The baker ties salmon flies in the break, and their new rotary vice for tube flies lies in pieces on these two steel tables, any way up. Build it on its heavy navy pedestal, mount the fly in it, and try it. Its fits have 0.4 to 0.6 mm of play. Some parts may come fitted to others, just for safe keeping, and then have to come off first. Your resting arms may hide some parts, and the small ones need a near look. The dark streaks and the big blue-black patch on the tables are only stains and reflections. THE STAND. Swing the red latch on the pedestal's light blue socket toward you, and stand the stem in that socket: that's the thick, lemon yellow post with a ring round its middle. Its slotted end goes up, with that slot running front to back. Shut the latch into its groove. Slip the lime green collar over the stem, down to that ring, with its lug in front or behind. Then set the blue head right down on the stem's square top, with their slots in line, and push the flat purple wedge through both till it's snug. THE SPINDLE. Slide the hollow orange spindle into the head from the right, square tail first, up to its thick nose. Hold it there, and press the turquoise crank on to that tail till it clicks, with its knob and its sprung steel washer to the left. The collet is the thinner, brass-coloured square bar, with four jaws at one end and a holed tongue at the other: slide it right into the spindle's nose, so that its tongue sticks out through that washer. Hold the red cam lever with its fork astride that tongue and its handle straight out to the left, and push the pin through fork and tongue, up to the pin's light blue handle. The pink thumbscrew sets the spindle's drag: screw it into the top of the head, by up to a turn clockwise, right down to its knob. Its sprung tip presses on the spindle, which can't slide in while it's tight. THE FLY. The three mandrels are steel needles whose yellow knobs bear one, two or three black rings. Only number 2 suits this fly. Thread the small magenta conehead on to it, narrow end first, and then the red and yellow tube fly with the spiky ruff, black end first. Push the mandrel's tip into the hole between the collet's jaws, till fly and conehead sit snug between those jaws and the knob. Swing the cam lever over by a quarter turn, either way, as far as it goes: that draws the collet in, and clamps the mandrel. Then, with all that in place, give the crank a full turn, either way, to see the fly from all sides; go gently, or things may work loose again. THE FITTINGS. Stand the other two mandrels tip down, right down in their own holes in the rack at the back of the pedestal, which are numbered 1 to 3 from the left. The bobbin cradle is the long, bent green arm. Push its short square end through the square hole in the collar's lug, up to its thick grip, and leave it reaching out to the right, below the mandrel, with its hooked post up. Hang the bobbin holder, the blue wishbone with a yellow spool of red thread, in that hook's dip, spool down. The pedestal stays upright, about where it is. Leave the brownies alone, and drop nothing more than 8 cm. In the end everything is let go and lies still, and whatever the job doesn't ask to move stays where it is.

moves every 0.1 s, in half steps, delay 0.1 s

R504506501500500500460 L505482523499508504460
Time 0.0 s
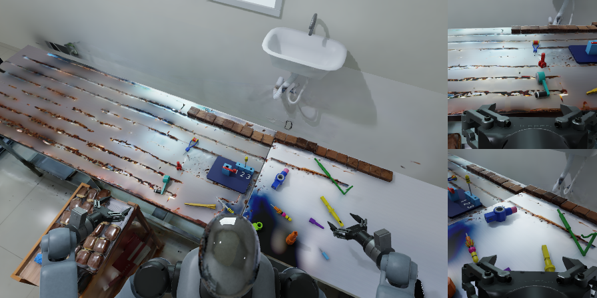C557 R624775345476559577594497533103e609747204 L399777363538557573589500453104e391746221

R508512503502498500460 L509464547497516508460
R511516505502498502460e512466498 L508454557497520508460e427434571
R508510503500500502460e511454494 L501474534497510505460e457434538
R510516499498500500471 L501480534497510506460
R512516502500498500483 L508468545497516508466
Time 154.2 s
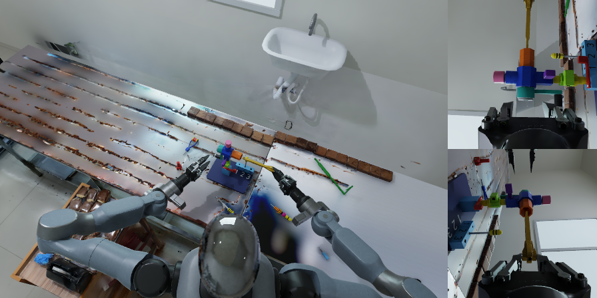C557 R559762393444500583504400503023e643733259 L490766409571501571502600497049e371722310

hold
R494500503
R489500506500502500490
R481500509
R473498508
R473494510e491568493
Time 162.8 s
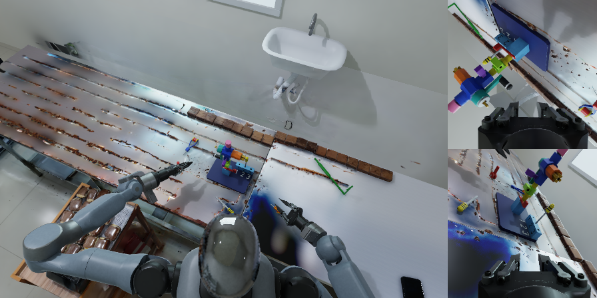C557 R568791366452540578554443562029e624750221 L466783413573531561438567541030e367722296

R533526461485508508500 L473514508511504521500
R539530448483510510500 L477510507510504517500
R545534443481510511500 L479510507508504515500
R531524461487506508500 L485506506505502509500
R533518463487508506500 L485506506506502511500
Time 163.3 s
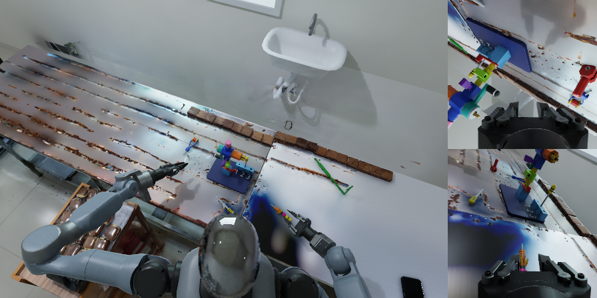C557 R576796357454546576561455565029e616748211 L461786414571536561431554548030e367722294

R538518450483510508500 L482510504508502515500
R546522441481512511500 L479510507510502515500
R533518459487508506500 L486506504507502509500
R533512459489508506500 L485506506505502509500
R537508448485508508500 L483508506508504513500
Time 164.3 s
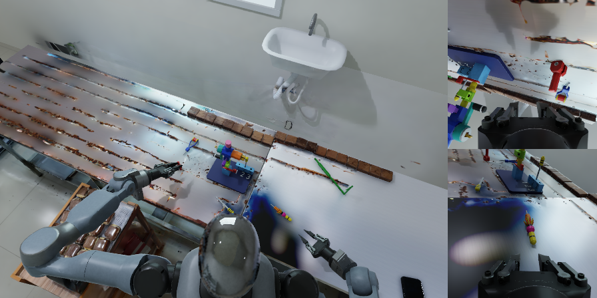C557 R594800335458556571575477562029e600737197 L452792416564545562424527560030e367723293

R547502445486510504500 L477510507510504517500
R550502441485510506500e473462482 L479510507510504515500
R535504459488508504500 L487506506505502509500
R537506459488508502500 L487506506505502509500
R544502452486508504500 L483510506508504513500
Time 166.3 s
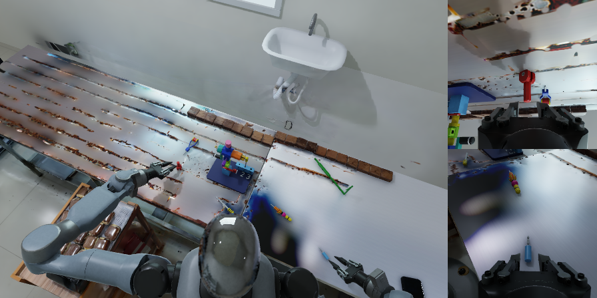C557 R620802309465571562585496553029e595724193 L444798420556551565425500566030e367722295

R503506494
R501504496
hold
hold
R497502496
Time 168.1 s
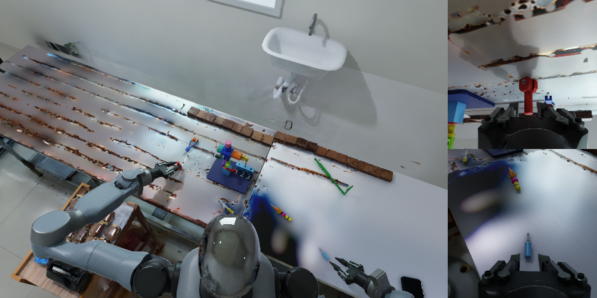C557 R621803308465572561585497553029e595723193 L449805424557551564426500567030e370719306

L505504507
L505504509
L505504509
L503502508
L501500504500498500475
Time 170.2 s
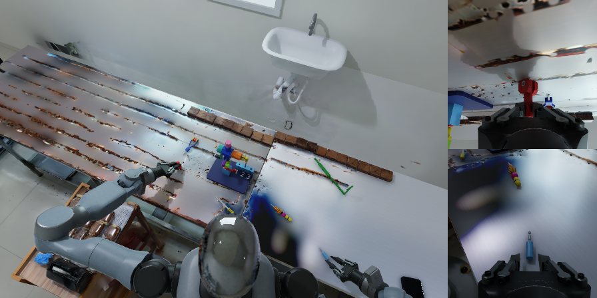C557 R618809311464572560585498553029e599725194 L450806426557551564425500566014e371719309

R496508513
R495506511
R495506511
R497506510
R497504510
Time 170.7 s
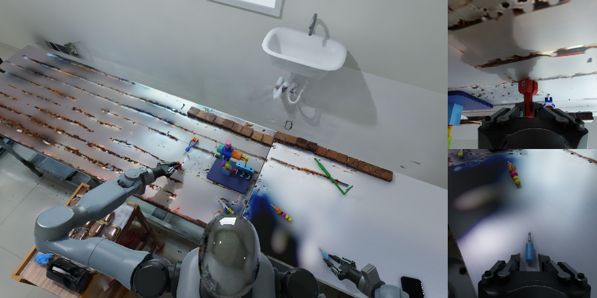C557 R617811313464572560585498553029e600726195 L450806426557551564425500566014e371719309

R499502508500500500471
R499500506500500500471
R501500504500500498481
R501500504500500498488
R500500502500500500488
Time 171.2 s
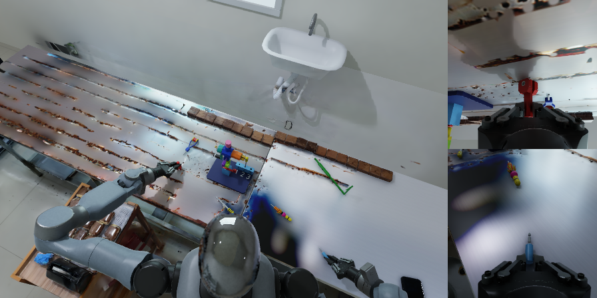C557 R617811314465572559585498553012e600727195 L450806426557551564425500566014e371719309

R502500502500500500488
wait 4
R502464498 L500472500
R504426497502500498490 L500444500
R506418487505492491490 L507444505500498498490
R509428477504484485490 L508466503495498497490
R511444478504486487490 L506482499495498497490
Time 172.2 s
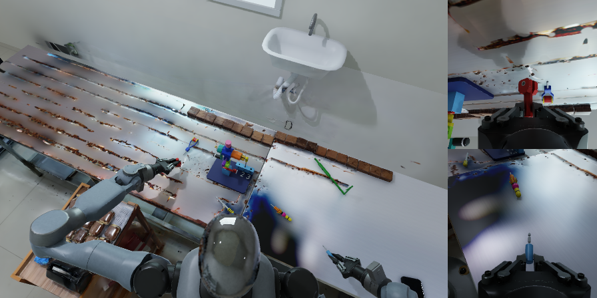C557 R618799312465572559583494556012e597724194 L451798426557552564425501566014e370718305

R499460494504486487490e485506492 L506478503491494493490
R486470504504486487490e489512493 L512478502484490490490
R467462525508480483490 L515474506483488490490
R452458535507476479490 L519478505483488490490
R463472525506484485490 L513486504491494493490
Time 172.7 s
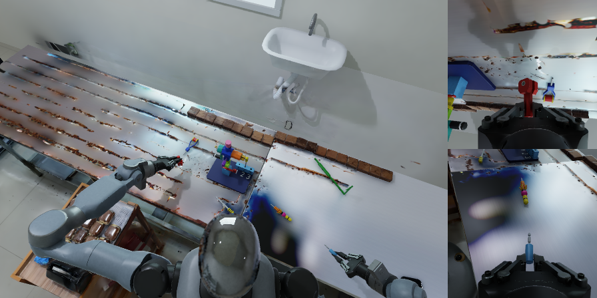C557 R616788313467575558573481566012e595723193 L453794427556556562420514559014e370717305

R461478526504484487490 L510492503491496495490
R456474534506480483490 L508494503487492492490
R453472537506480483490 L509488507489492493490
R453472537506480483490 L507490505489492493490
R449470541507478481490e530514516 L509490505489492491490
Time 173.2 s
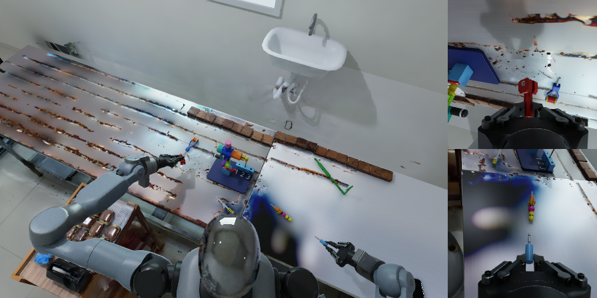C557 R606782321469577556558469575012e598723194 L456791427556558559418525552014e371716307

R449474539508478483490e531514518 L507492505489492493490
R449474539508480483490 L507492505489492493490
R447472542505478481490 L509490507487492494490
R447474540506478483490 L507492507489492493490
R449474539508480483490 L507490507489492493490
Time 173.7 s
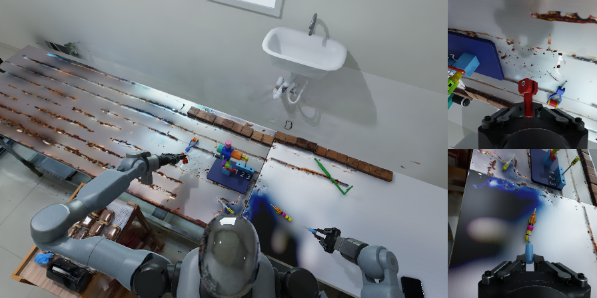C557 R594775332471578555538457582012e608725201 L459789427556561557417536543014e372714310

R447474542507480481490 L506492503487490494490
R447474542505478481490 L509488505489492493490
R447476540505478481490 L511490505489492493490
R445476542505478481490 L509494505487492494490
R445476540506480483490 L509490505489492493490
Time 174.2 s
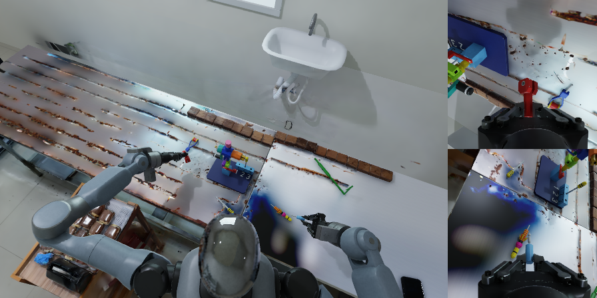C557 R581767344475580555514447584012e625724218 L461787427556564553417547531014e373712312

R447478540506480483490 L507490507489492493490
R447478540505478481490 L509492505487492492490
R447478538506478483490 L507492507487492494490
R447476540506480483490 L505492505487492494490
R449476543506480483490 L509490505489492493490
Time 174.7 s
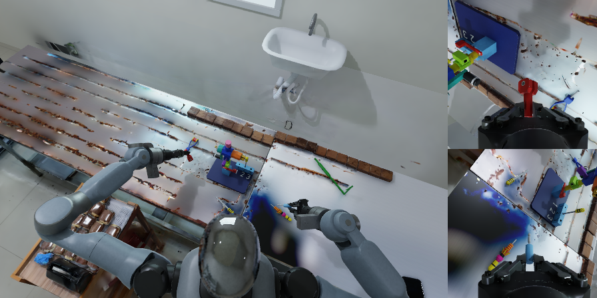C557 R569762353478581555493443582012e639723243 L464785428557566550419554520014e374711315

R447476544506480483490 L507492505489492493490
R449476543506480483490 L511490505487490492490
R446474544506478483490 L509488507484488490490
R464482531505486489490 L507490507489494495490
R468482529505488491490e494480572 L507492507489492495490e512480514
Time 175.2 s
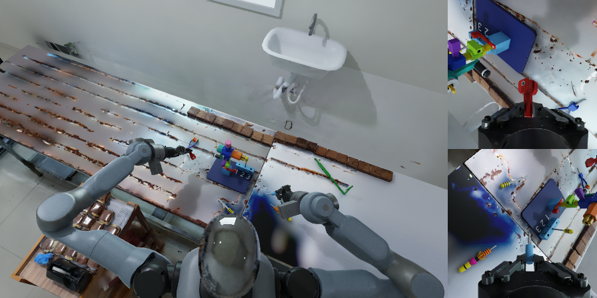C557 R556756364481581555470442576012e644724278 L466782428558567547422562507014e376709317

R464482533504486485490e487468583 L511490507484488490490
R453474543506482483490 L509490507483488490490
R450474545506480483490 L507492507485490492490
R461480538506484485490 L507492505489492495490
R459480538506484485490e470448563 L506492503489494495490
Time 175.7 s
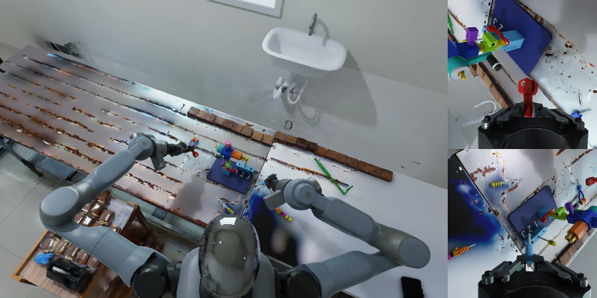C557 R545751374483581556453443567012e639717300 L469780429559568543427568492014e379705320

R453478543506482483490e464434562 L507490505487492494490
R456474546506482483490 L507490507489492493490
R456476546506482483490 L507490507489492493490
R452476547505482481490e453436551 L507492505487490492490
R454478545506482483490e451426539 L507492507489492493490
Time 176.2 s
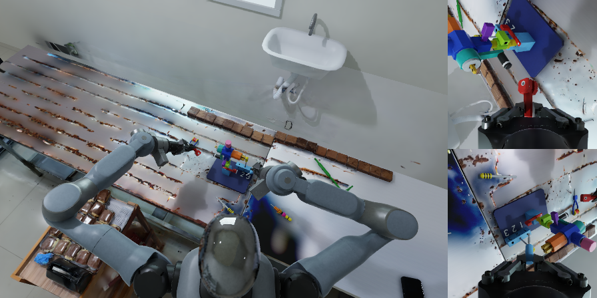C557 R533746384486580558434449555012e630705316 L472778429561569539432571480014e381704323

R456474548508482483490 L507492507489492493490
R454476549507482481490 L509490507487490492490
R456478545506482483490e446440530 L507492505487490494490
R458480544506482483490e446434520 L507492505487492494490
R457476550507482481490 L509490507487492494490
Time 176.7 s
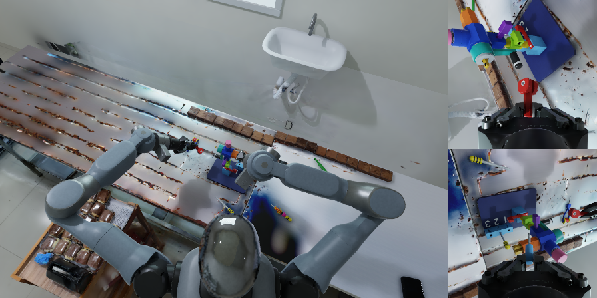C557 R520741395488579560418458540012e617690325 L475775430563569535439572467014e382702325

R456478546506482483490 L507492507489492493490
R456480548506482483490e442452518 L507492507489492493490
R455480551507482481490e437446513 L507494505487490492490
R460480546508484483490 L507494505487490494490
R460482548506482483490 L507496505487492494490
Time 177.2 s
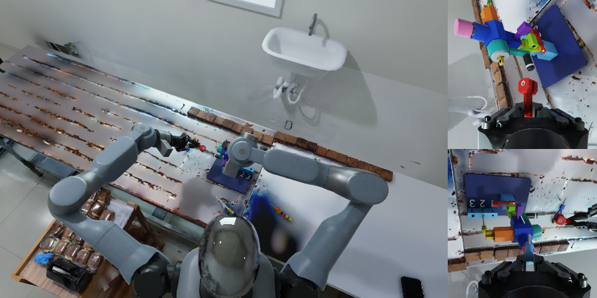C557 R508737406491577563407471522012e602678331 L477772430565568532447572455014e384701327

R457486550505480481490 L511492505487492492490
R462488544506484485490e445468508 L507496505487492494490
R466496543506484485490e446472505 L509496505485490494490
R466496549507480481490 L513492506483488492490
R478500531504488487490 L509494505489492495490
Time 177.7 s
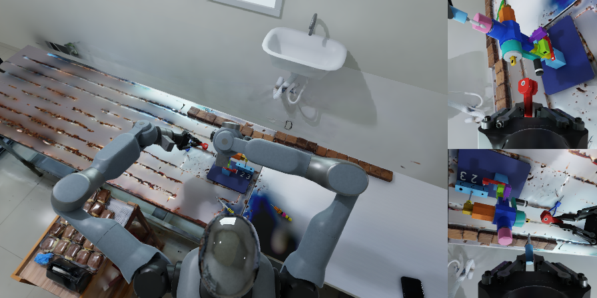C557 R498734417491575565401485504012e589673334 L480770431568568529456569442014e386700329

R493520523503492492490 L508496503489492493490
R497532523503490490490 L512494500487490492490e503508508
R498532514501492492490 L510496503489494495490
R499524508501494494490 L510498501494498497490
R499524506501496496490 L508502499
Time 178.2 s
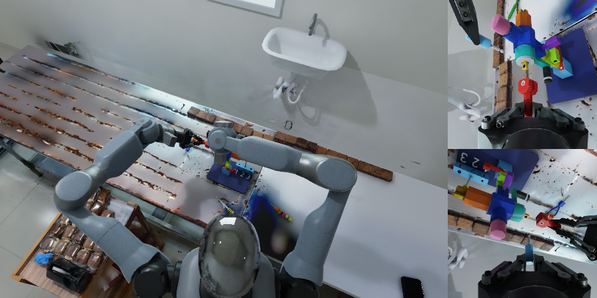C557 R495739423492574567400493495012e584674338 L483768431570566527463565434014e387700331

R498530502499496496490 L508502497498498498490
R498524500 L510502497
R500518500500496498490e504518512 L508502497
R498516500e504518512 L506502497498498500490
R500516500 L506502497
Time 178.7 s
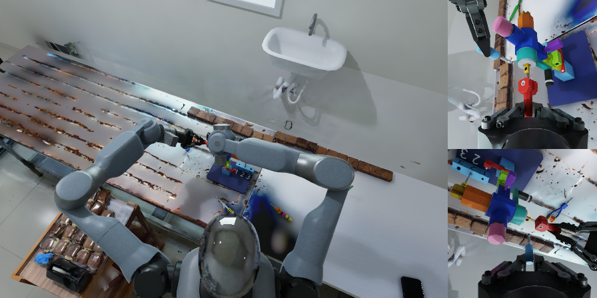C557 R495744424492573567400496493012e584676339 L485768431570566527465565433014e388700331

R500512500500498498490 L506500497
R500512500 L506500497498500498490
R500514500499498496490 L506500499
R500510498 L504500499
R500506498e503512508
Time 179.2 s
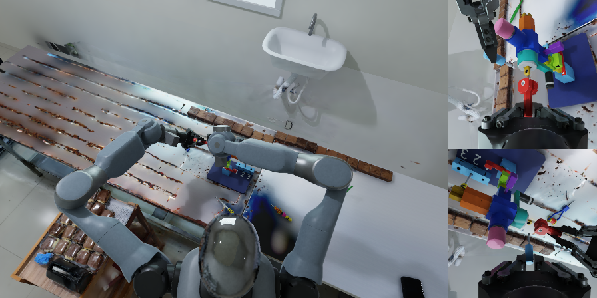C557 R495746424492573567400497491012e584678341 L486768430570566527465565432014e388700331

Re507514507
hold
hold
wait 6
L506500499504498499490
L512500496506498499490
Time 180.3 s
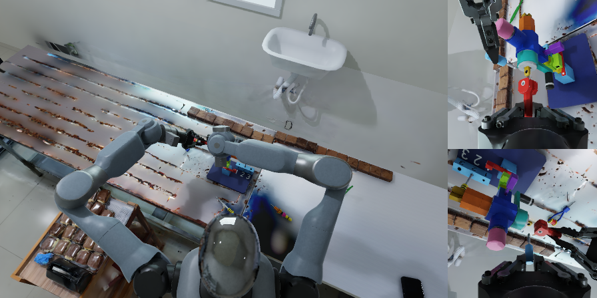C557 R495747424493574567400498491012e584680341 L486768430570566527466565432014e388700331

L513500490506500499490
L507498493
L505500495
L504500497
L506498497
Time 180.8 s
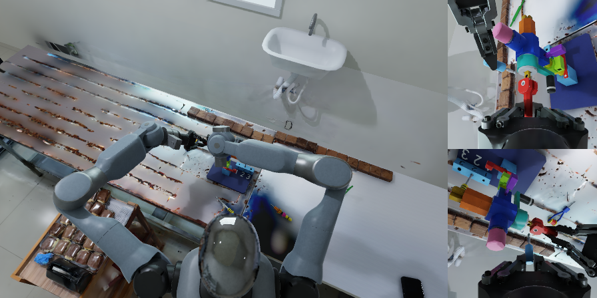C557 R495747424493574567400498491012e584680341 L488768429571565529467567433014e387700330

L506498497
L506498497
L508498497
L508498497
L506498497
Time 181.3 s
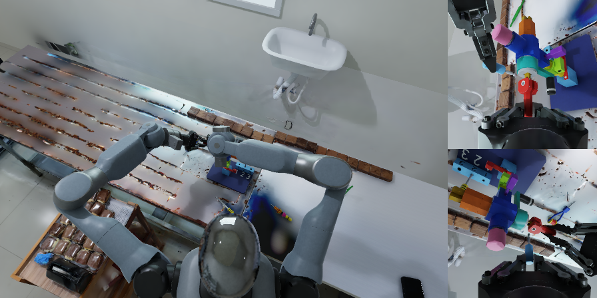C557 R495747424493574567400498491012e584680341 L489768429570565529467567433014e387700331

hold
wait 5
L504500497
L507500495
L509502495
L509502495
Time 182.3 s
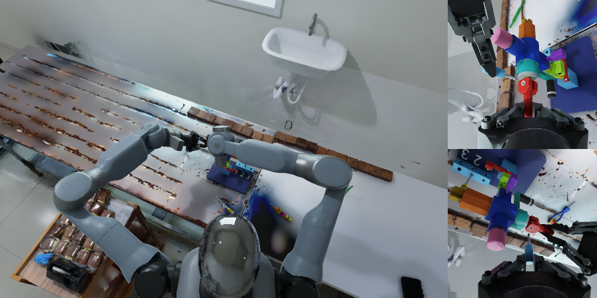C557 R495747424493574567400498491012e584680341 L491768428570565530467567434014e387700331

L508502497
L504500497
hold
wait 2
R501510496504500499490
R501518492506498499490
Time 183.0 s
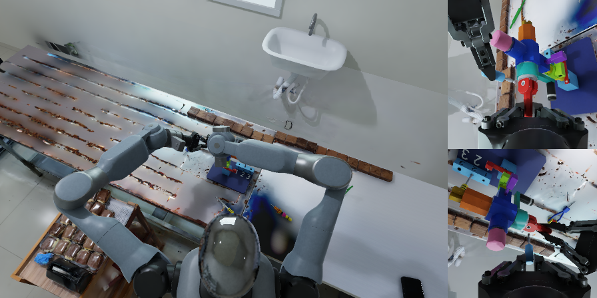C557 R495747424493573568400498491012e584680342 L492768428570565530467567434014e387700331

R501520490
R499516494
R500514498
R500512498
R500510500
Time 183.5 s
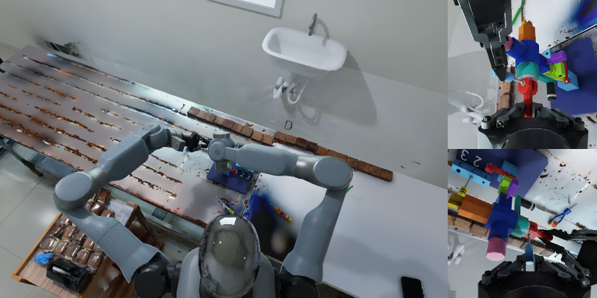C557 R495750423492572569400499490012e585681342 L492768427570565530467567434014e387700331

R500508500e503516508
R500510500e503518510
R500510500
R500508500
R500508500
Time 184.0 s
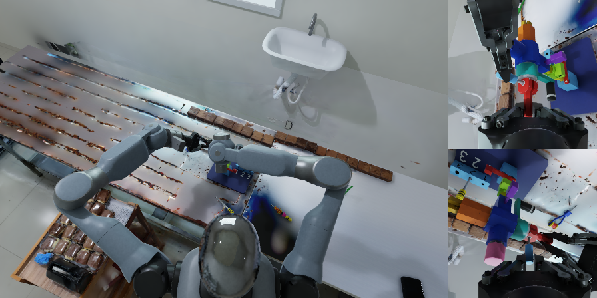C557 R495752423492572569400499490012e586683343 L492768427570565529466567434014e387700331

R500508500
R500510500
R500508500
R500506500
hold
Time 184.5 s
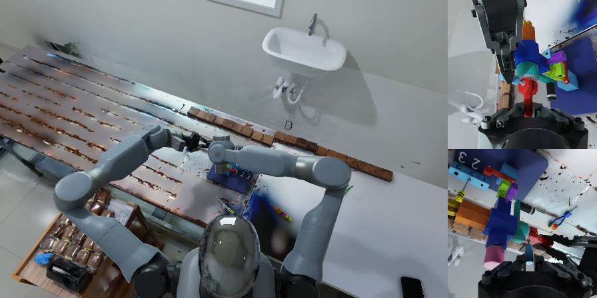C557 R495753423492572569400498490012e586684343 L492768427570565529466567434014e387700331

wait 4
R500504500
R500508500
R502510500498502498490
R502510500
R500508500
R500510500
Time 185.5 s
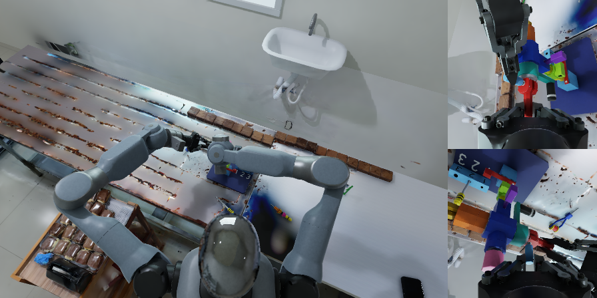C557 R495755423493572569400499491012e585684344 L492768427570565529466567434014e387700331

R500510502e505516507
R502508502e507514505
R502502500
hold
hold
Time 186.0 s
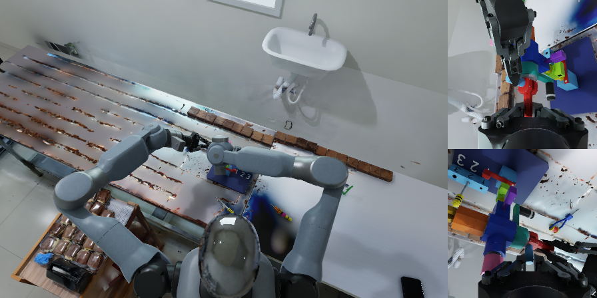C557 R495757423493572569400499491012e585686345 L492768427570565530467567433014e387700330

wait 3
R502502500500500500514 L502500500498500498514
R502502500500500500512 L500500500498500498512
R503478479500500500510 L477482491500500500510
R500448458 L453466478
R503444447505494505500 L464470487
R510464442507492509500 L491490493
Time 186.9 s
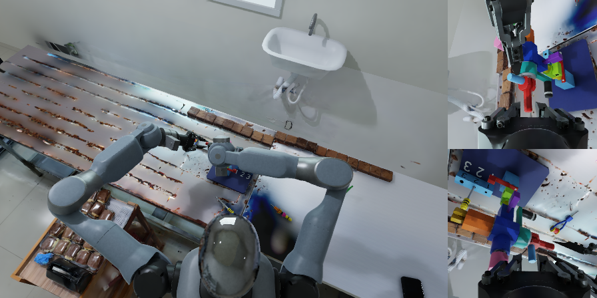C557 R497752418493573568400499491023e589684342 L487763426571564530467567433025e385700327

R519488435508488511500 L501504494
R518494429510484515500 L500504498
R524498428510486515500 L500504498
R525500432510484517500e587520444 L500504498
R526498440512482516500
